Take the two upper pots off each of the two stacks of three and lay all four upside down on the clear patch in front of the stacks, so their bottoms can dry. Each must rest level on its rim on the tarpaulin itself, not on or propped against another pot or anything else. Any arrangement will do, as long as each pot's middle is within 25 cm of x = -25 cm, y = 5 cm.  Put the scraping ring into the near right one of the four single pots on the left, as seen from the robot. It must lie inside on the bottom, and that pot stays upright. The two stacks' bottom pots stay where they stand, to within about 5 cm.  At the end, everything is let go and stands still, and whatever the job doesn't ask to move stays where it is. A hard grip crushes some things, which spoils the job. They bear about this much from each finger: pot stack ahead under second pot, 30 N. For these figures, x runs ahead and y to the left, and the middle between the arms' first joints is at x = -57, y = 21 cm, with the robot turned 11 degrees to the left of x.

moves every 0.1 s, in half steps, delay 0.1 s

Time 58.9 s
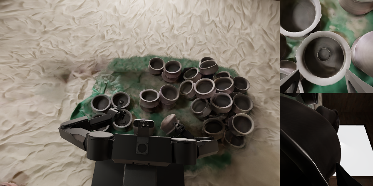C559 R578831380434501575499400500030e616765325 L468813393520588543590500457067e392752343

R536560435480500487500
R535560438482500486500
R535560438482500486500
R535560438482502486500
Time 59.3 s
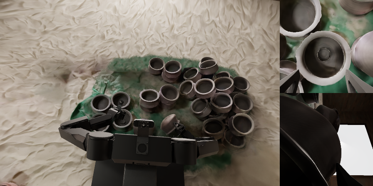C559 R578831380434501575498400500030e616765325 L468813393520588543590500457067e392752343

R535560438480502487500
R536560439480500487500
R535560438480500487500
R535560440482502486500
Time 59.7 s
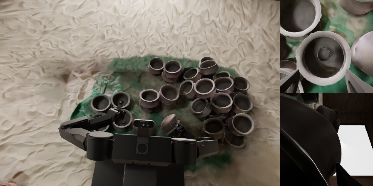C559 R578831380434501575498400500030e616765325 L468813393520588543590500457067e392752343

R535560440482502486500
R535560440480502487500
R535560440480502487500
R537556434482500486500
R544556429482500486500
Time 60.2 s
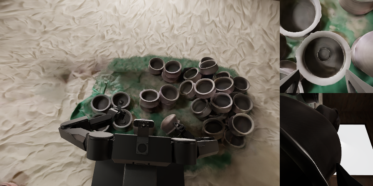C559 R578831380434501575498400500030e616765325 L468813393520588543590500457067e392752343

R548554425480502487500
R551552423480502487500
R551552423482502486508
R551552423483502488500
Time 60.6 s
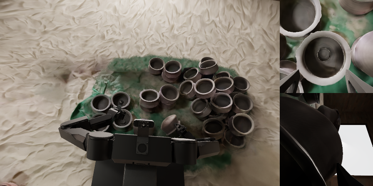C559 R580832378434502575498400501032e617765323 L468813393520588543590500457067e392752343

R545550427483500488500e513506452
R542548430483500488508e515506451
R546548432483502491500
R543546431484502489500
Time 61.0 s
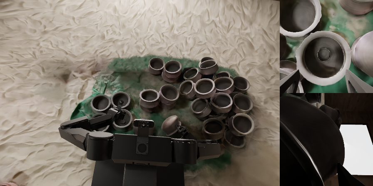C559 R583833374434504575497400502034e619765320 L468813393520588543590500457067e392752343

R540546434484502489500
R539544432484500489508
R543544431485502491500
R538542435485500491500
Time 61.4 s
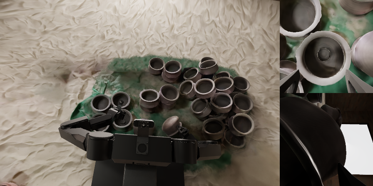C559 R585833372435504575497400503036e619765318 L468813393520588543590500457067e392752343

R530540444487500490500
R527536449485500491500
R527536449485500491500
R527536449485500491500
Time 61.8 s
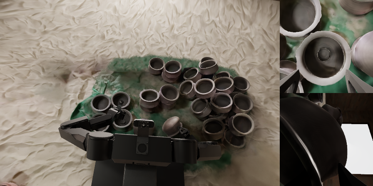C559 R586834371435505576496400503036e619766317 L468813393520588543590500457067e392752343

R525536448485500491500
R525536448487500493500
R527536449487498493500
R527538449487500490500
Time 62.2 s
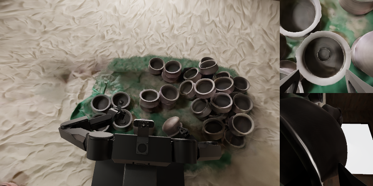C559 R586834371435505576496400503036e619766317 L468813393520588543590500457067e392752343

R525538450487502490500
R524536449487500493500
R524536449487500493500
R525536450487500493500
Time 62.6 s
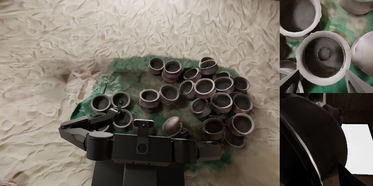C559 R587834370435505576496400503036e619766317 L468813393520588543590500457067e392752343

R521534456487500493508
R516532462488500494500
R514530462488500494500
R510530464491500495500
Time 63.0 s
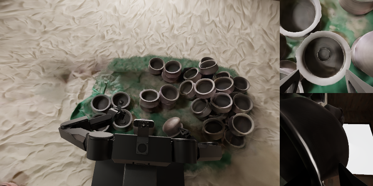C559 R588835369435507576495400504037e620765316 L468813393520588543590500457067e392752343

R510528464489498496500
R517528459489500496500
R522528453489500496500
R529532445491500495500
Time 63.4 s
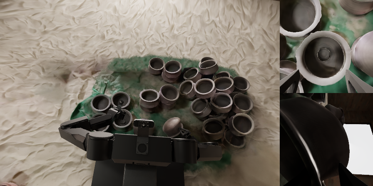C559 R588835368435507576495400505038e620766316 L468813393520588543590500457067e392752343

R533532442491500495500
R533532447492502496508
R525530453494500495500
R523528457495502494500
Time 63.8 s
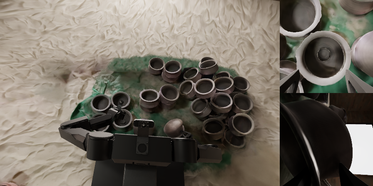C559 R592838363435509575494400507039e619767313 L468813393520588543590500457067e392752343

R520522467e495514464
R515520471e493514465
R520522470
R520524467495502496500
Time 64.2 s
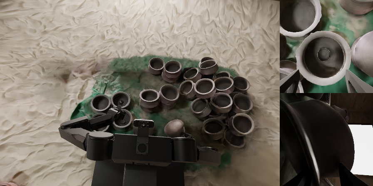C559 R595840360435509575493400507039e618769309 L468813393520588543590500457067e392752343

R522526463495502496500
R520526464492502496500
R517524467491502495500
R510520470492500496500
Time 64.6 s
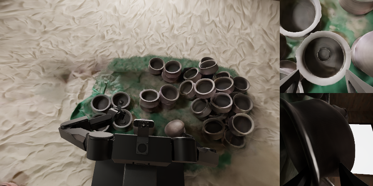C559 R596841359435509575493400506039e617771308 L468813393520588543590500457067e392752343

R504512479
R505512481
R504512479
R504510482
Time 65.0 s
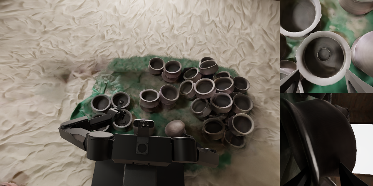C559 R597842357435511575493401508039e617771307 L468813393520588543590500457067e392752343

R501504489
R498500497
hold
hold
R502502496500500500540
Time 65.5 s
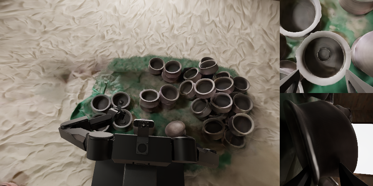C559 R597843356436512575492401510039e617771306 L468813393520588543590500457067e392752343

R506504495500500503540
R512504499500502503540
R509502508501506502529
R506500511502504503517
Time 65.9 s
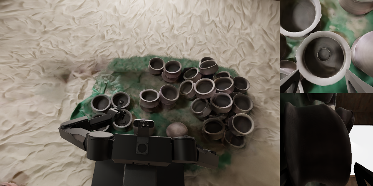C559 R599845353434515573491401512083e616772305 L468813393520588543590500457067e392752343

R506498511504504505506
R507498512504506502500
R509498508
R512498509502504503500
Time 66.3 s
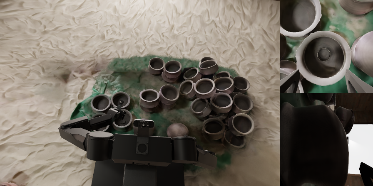C559 R600846352434514574493401513100e615773304 L468813393520588543590500457067e392752343

R516500508
R524500512487516523500
R535500519471526545500
R531496517469528554500
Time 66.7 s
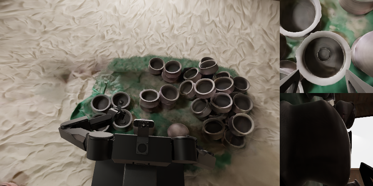C559 R603849352438514577507403523100e614774303 L468813393520588543590500457067e392752343

R535494519467532556500e530476474
R531506517462524552500e529476482
R527510519461518550500
R529518528458514540500
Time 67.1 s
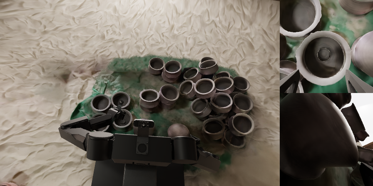C559 R608853352448518584549427547100e619770300 L468813393520588543590500457067e392752343

R528522534456508534500
R529522541455504524500
R527524542454504513500
R525520539460502503500
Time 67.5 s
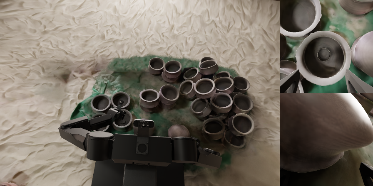C559 R611863351446539575566465566100e620768305 L468813393520588543590500457067e392752343

R519516538466500498500
R508502527483500501500
R506490518496500505500
R502492496496498511500
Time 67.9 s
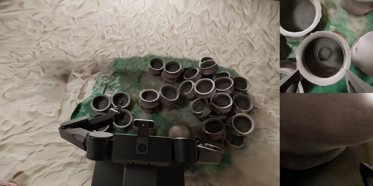C559 R613868351446555563567483572100e621766311 L468813393520588543590500457067e392752343

R501494489494498515500
R500496493493498513500
R495502496490498510500
R489500506493498508500
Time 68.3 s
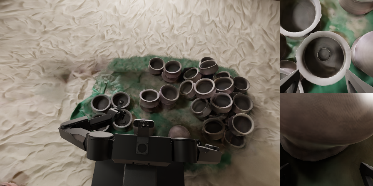C559 R614868344439554558567496574100e620766311 L468813393520588543590500457067e392752343

R491498512496498505500
R493496518
R497496525
R495494526
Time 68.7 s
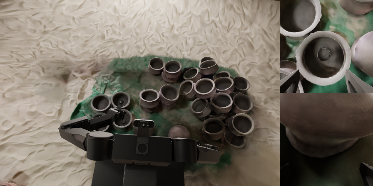C559 R613868342437555555566501575100e619767312 L468813393520588543590500457067e392752343

R497494525
R495494524
R497494525
R495494519
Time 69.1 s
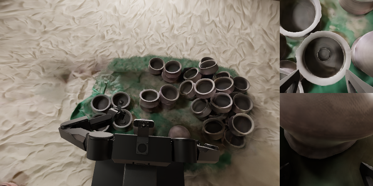C559 R613868343437554555566501575100e619768313 L468813393520588543590500457067e392752343

R496498511
R498498504
R498500504
hold
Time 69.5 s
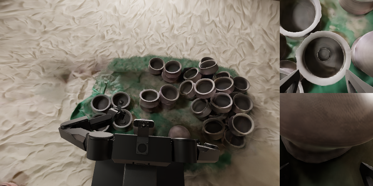C559 R613868345437554556566500575100e619767313 L468813393520588543590500457067e392752343

hold
hold
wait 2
R493500510
R487502520500498500500
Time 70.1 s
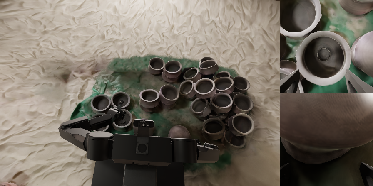C559 R612868345437554556566500575100e618768314 L468813393520588543590500457067e392752343

R484500525
R482502526501496502500
R485500519
R487500520
